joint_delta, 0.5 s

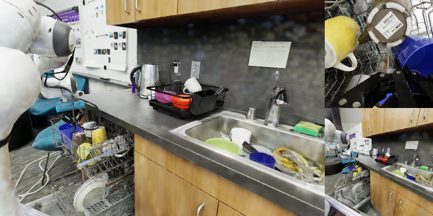R joints 27 58 9 -75 -18 140 1, 640 409 -110, 13 -1 -99, -68 73 -10, 4. Camera -154 -398 318, 91 31 -28, 34 -94 3

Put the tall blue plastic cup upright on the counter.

R498375515419514454504496
